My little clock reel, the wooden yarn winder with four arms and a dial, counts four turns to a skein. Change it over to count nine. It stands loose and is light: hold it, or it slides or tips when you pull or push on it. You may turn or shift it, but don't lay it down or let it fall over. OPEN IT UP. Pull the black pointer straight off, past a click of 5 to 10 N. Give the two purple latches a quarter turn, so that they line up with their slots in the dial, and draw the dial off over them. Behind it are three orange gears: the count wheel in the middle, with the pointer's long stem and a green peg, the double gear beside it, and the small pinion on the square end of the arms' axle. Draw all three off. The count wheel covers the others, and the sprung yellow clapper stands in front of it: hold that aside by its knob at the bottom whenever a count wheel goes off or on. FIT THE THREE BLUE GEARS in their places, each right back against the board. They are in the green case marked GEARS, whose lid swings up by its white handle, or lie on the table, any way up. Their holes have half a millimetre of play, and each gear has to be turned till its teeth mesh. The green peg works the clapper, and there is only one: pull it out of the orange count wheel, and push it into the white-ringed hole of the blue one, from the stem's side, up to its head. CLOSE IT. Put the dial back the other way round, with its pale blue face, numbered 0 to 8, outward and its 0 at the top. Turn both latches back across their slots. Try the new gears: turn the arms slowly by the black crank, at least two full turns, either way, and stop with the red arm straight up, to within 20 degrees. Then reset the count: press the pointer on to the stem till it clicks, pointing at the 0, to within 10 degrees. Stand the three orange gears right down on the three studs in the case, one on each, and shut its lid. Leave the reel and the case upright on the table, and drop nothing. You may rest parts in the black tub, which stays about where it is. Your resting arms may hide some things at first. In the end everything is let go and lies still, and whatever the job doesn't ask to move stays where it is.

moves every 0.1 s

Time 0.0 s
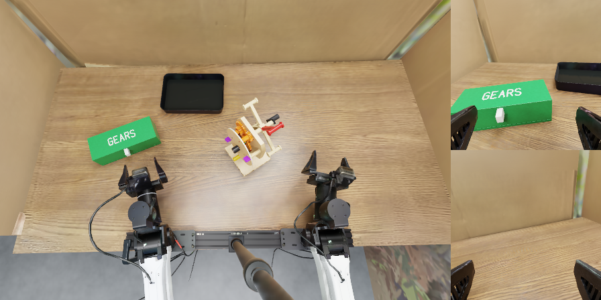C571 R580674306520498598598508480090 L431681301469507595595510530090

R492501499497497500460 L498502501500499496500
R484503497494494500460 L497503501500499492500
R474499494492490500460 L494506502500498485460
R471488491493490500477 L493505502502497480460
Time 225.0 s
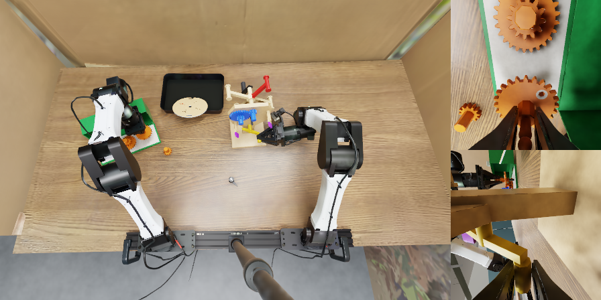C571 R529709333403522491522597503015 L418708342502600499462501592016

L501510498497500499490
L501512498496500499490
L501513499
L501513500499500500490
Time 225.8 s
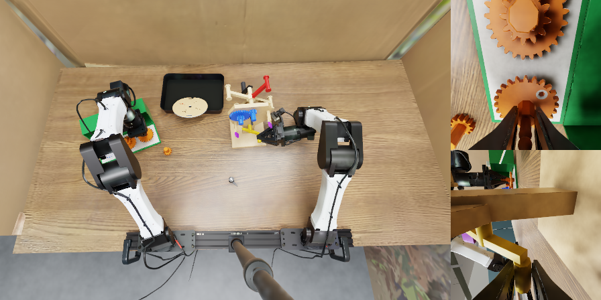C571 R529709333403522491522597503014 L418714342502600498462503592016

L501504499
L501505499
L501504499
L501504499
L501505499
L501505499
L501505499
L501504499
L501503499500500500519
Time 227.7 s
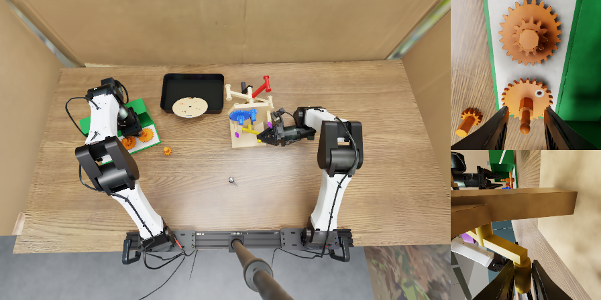C571 R529709333403522491522597503014 L413708339503600496457504590033

L468473487504491502500
L466473488505491502500
L463474487505490503500
L472476493505493503500
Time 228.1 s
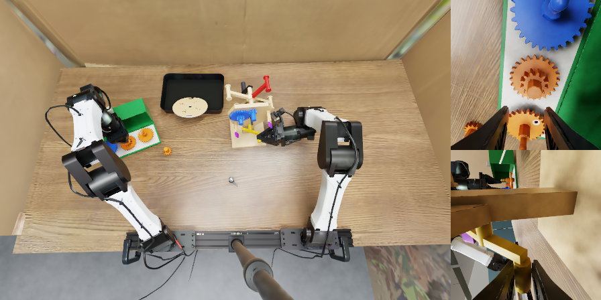C571 R529709333403522491522597503014 L401707333504600496446506584033

L471477495506494503500
L470478497506494503500
L469480496505494503500
L471483497504495503500
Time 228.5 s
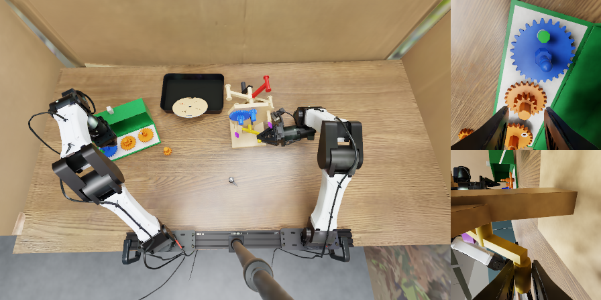C571 R529709333403522491522597503014 L392705329503600498438503579033

L482487500503498502500
L486492501503499501500
L488496501502499501500
L487498501
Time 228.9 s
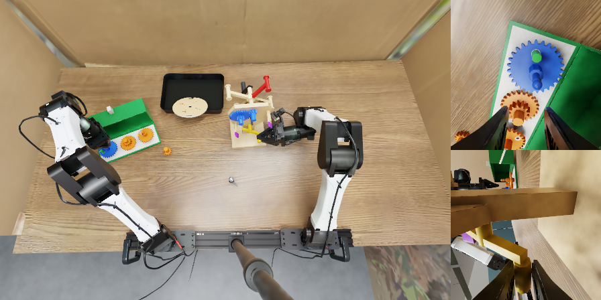C571 R529709333403522491522597503014 L388704328502600499436502576033

L488499502502499501500
L489499503
L489498503502499501500
L489498504
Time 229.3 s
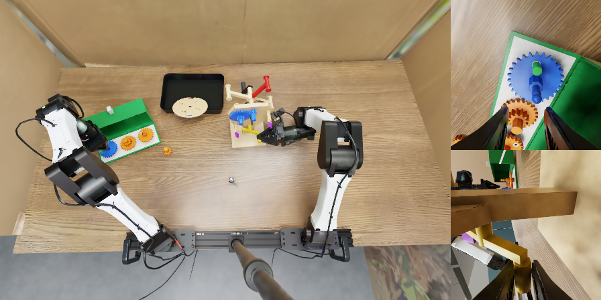C571 R529709333403522491522597503014 L385705326503600498433503575033

L488498504503499501500
L491496506
L493495507
L496495508
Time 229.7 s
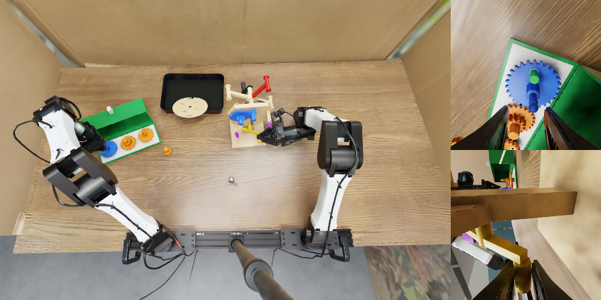C571 R529709333403522491522597503014 L383706325503600499432503573033

L497495508502502501500
L497495508
L497495508502502501500
L498496506
L500498503
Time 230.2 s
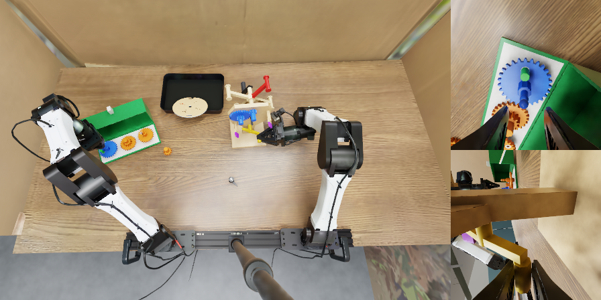C571 R529709333403522491522597503014 L381704327501600501433500574033

L501499502
L502500501
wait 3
L502508498500501500500
L502514498500502500500
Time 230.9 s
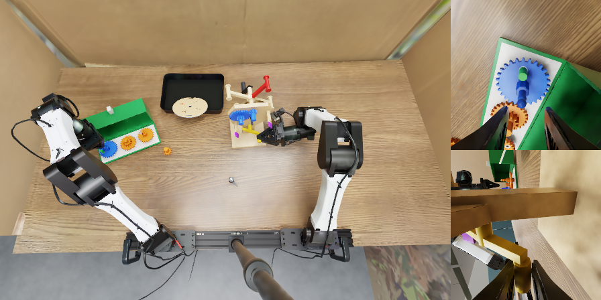C571 R529709333403522491522597503014 L381705328501600501433499575033

L504516496
L505516494
L504515495
L504515495
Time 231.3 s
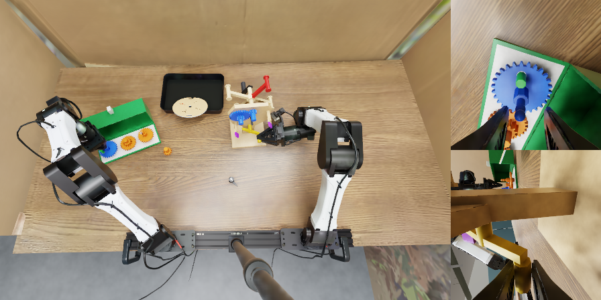C571 R529709333403522491522597503014 L381709328501600502434499575033

L504514495
L504514495
L504515495
L505516494
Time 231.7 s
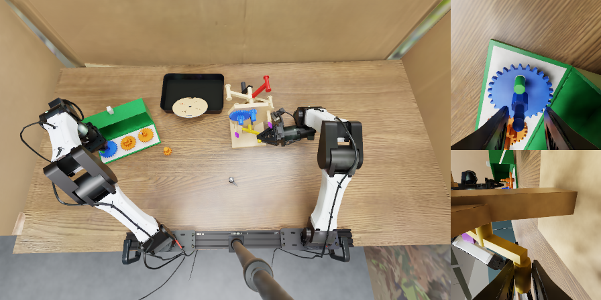C571 R529709333403522491522597503014 L381711328500600502434498575033

L505514494
L505511494
L504509495
L504509495
L504509495
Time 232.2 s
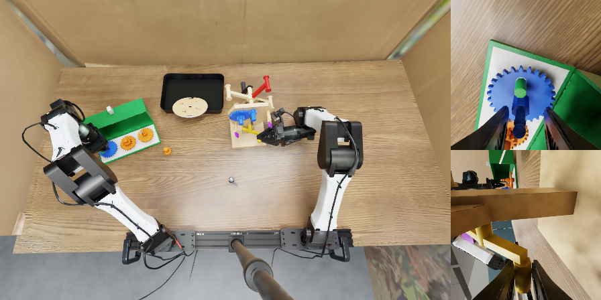C571 R529709333403522491522597503014 L381713327501600502434499575033

L504509495
L503506496
L502503498
hold
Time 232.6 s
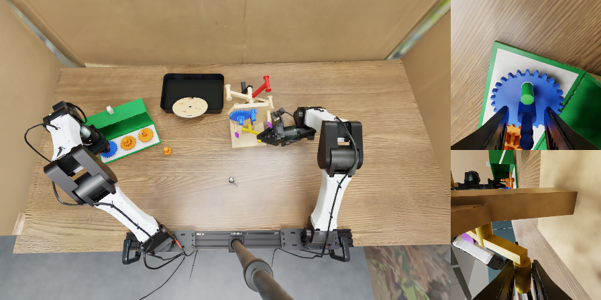C571 R529709333403522491522597503014 L382714326502600501434501575033

hold
hold
L500499500500501500492
L500499500500501500492
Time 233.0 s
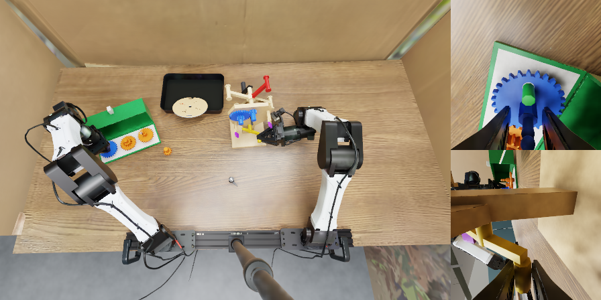C571 R529709333403522491522597503014 L382715326502600501435501576028

L500499500500501500484
L500499500500500500484
L500499500500500500487
L500499500500500500490
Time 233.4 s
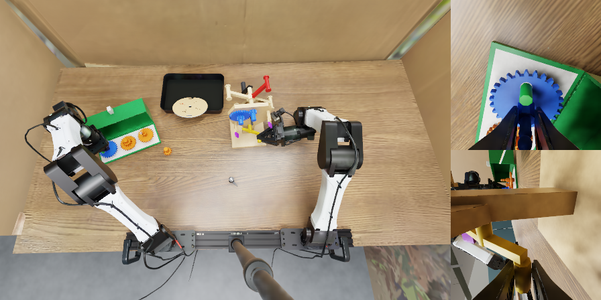C571 R529709333403522491522597503014 L382715327501600501435500576016

L500499500500500500493
L500499500500500500493
hold
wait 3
L496494505502500502490
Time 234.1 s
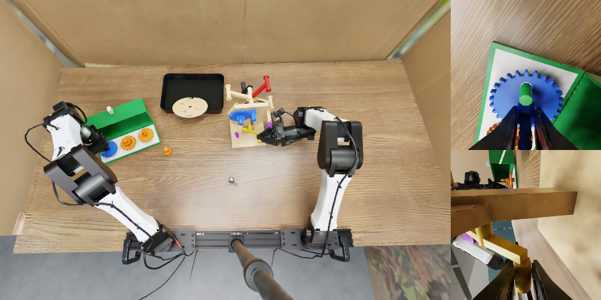C571 R529709333403522491522597503014 L382715327501600501435500576016

L493490509504500503490
L493480509504500503490
L493471509504500503490
L495465509504501505490
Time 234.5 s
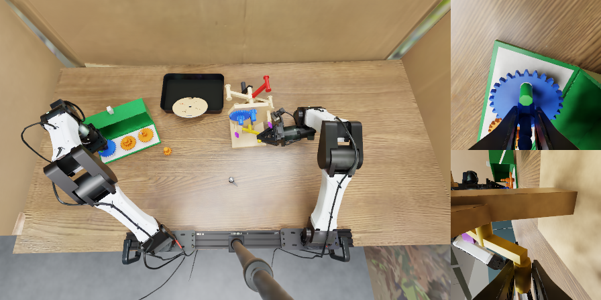C571 R529709333403522491522597503014 L382711327502600501435501576016

L496465509505502506490
L507465504505506509490
L517463499504510512490
L525463497506515516490
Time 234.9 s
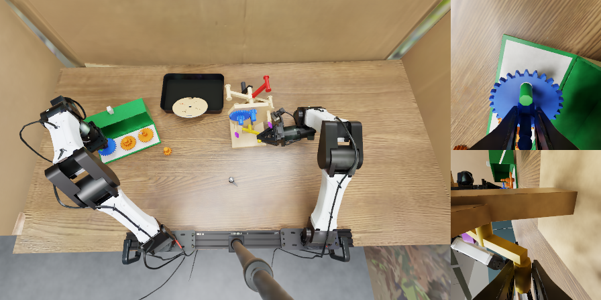C571 R529709333403522491522597503014 L386706326497600502440497580016

L526468498507517519490
L522475495506517521490
L521479493505517521490
L520482494504517522490
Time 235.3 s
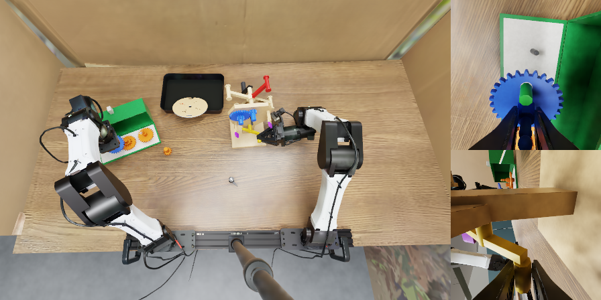C571 R529709333403522491522597503014 L396701326482597513458481589016

L519483495504517522490
L518485495504517523490
L518485495505517523490
L518486495504517523490
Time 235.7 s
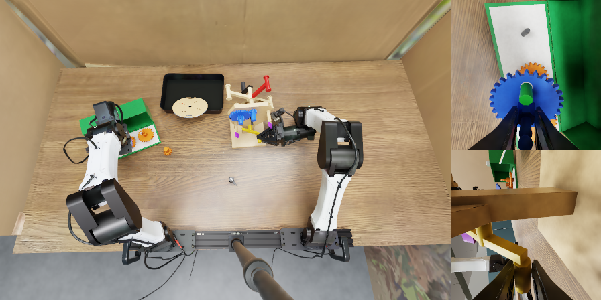C571 R529709333403522491522597503014 L404701326469592522479470593016

L518486496504517523490
L518486497504516523490
L518486497505516523490
L518485497505515523490
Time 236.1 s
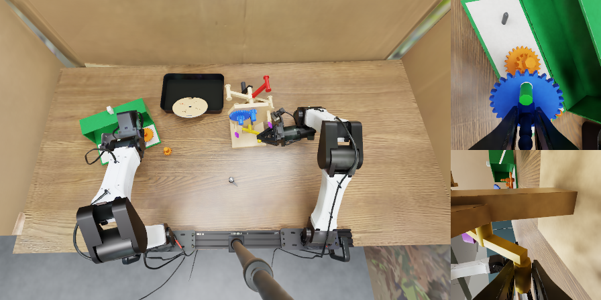C571 R529709333403522491522597503014 L415700327457582537508462592016

L518485497505515523490
L519484498505515523490
L519483497505515524490
L521482497506514524490
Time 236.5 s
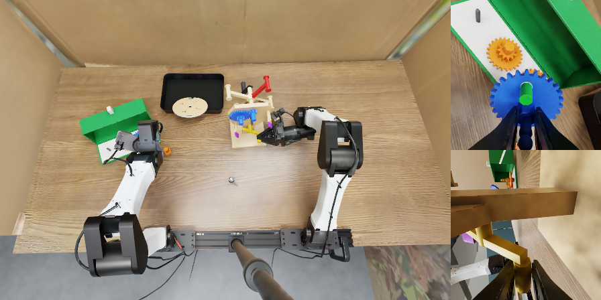C571 R529709333403522491522597503014 L424699327451570552534461585016

L521482496506514524490
L523481495506513524490
L524481494506512524490
L526479494507512524490
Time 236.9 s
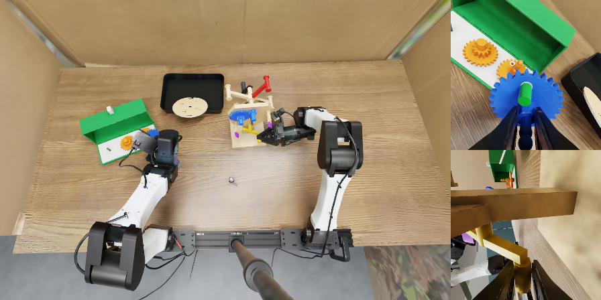C571 R529709333403522491522597503014 L435697328450557565555463575016

L526478493508511523490
L527477491508511523490
L529477490508510523490
L516481491506505518490
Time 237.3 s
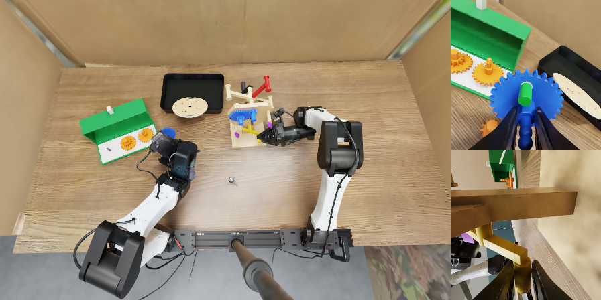C571 R529709333403522491522597503014 L449693327454539580576471558016

L516481489506504517490
L521480488507505517490
L522482489506505515490
L522483488506504515490
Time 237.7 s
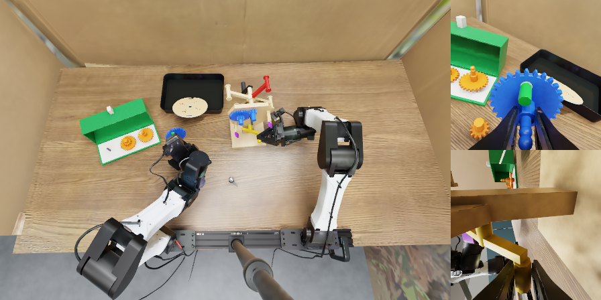C571 R529709333403522491522597503014 L459688325459527587585477547016

L525484487506504515490
L529486486505505515490
L529489486504504515490
L530489486504504514490
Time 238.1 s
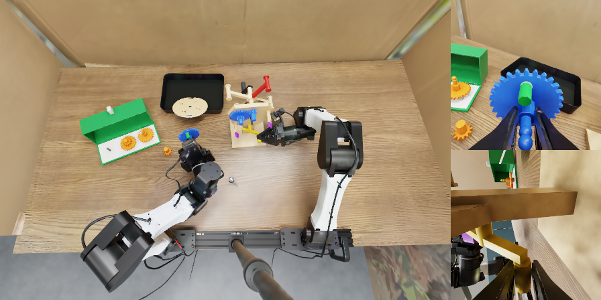C571 R529709333403522491522597503014 L472683322467515593592483536016

L531490486503504514490
L520492489502501511490
L521493492502501509490
L528490494503501507490
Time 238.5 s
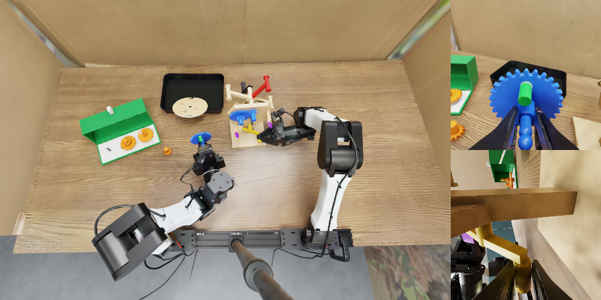C571 R529709333403522491522597503014 L480683319471510595595492530016

L538488494504504506490
L528486497504502504490
L528488498503502503490
L533490499503502503490
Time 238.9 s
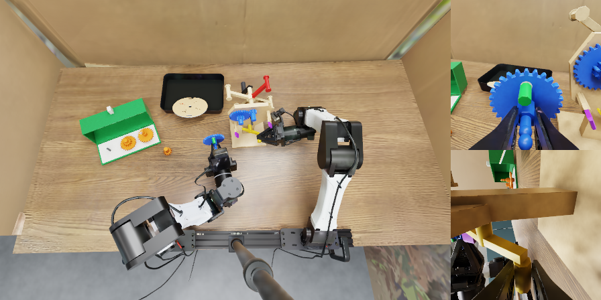C571 R529709333403522491522597503014 L493682317478506597597497522016

L543490499504504502490
L531491499503502501490
L530495501502502502490
L534495503502502500490
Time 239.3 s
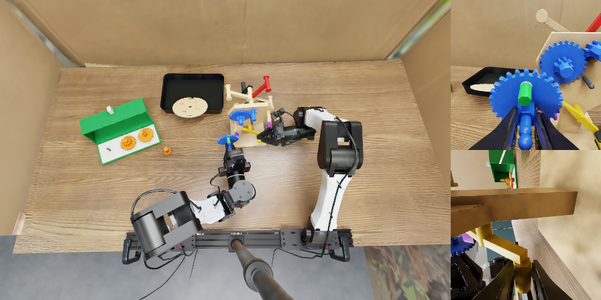C571 R529709333403522491522597503014 L505682317483504598599500517016

L541497504503504500490
L532496502503503499490
L527498503502503500490
L525497505502503499490
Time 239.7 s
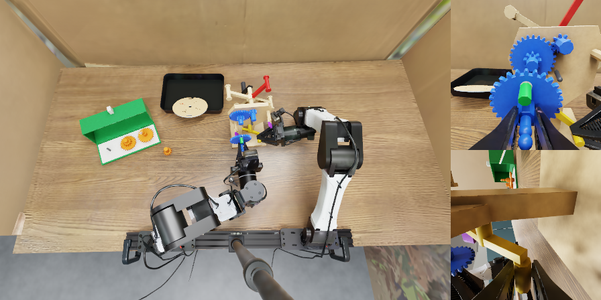C571 R529709333403522491522597503014 L514684318487502599599502513016

L526497505502503498490
L523496504502503498490
L521496503502503497490
L517494503502503497490
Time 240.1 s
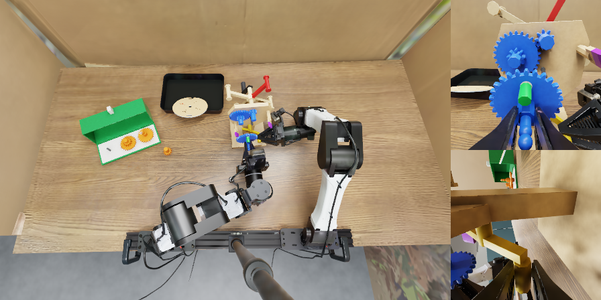C571 R529709333403522491522597503014 L519686320488502599599503512016

L515494504502503497490
L513493506502503497490
L513493508502503496490
L512493510502502496490
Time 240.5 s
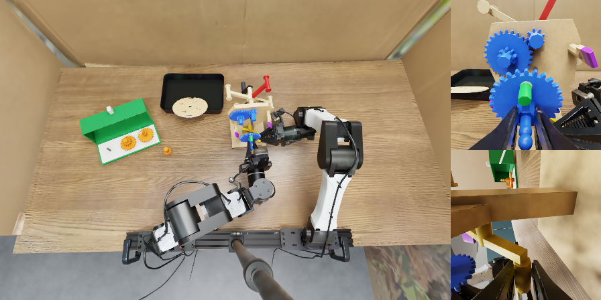C571 R529709333403522491522597503014 L522686321490502599599503510016

L511493510502502496490
L508494508502502497490
L505493507502501497490
L504493506502501497490
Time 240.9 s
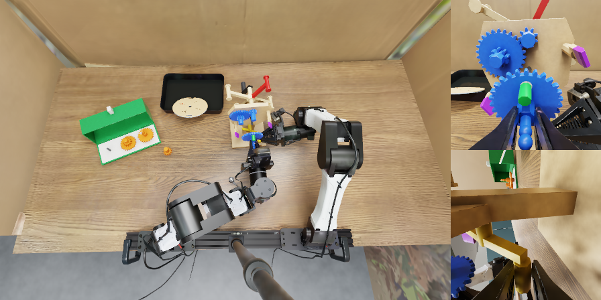C571 R529709333403522491522597503014 L524687321491501600600504508016

L503492505502500497490
L503492505502500497490
L503492505502500497490
L502494504501500497490
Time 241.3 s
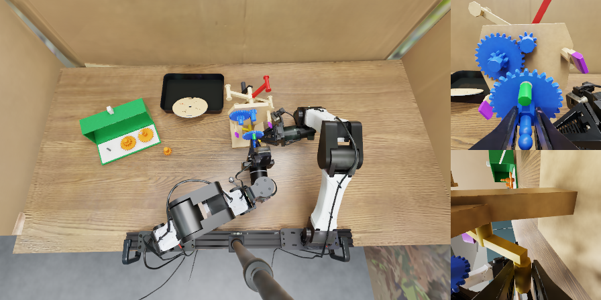C571 R529709333403522491522597503014 L524685322491500600600502509016

L501496503
L501498502
hold
hold
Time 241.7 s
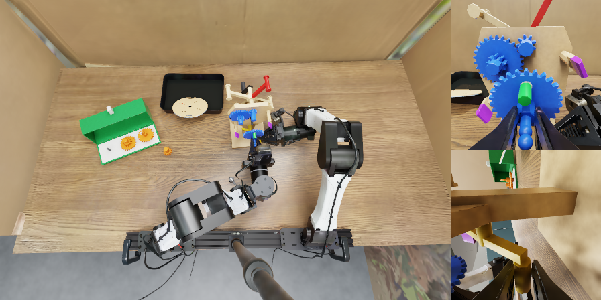C571 R529709333403522491522597503014 L525685323492500600600501508016

hold
hold
hold
hold
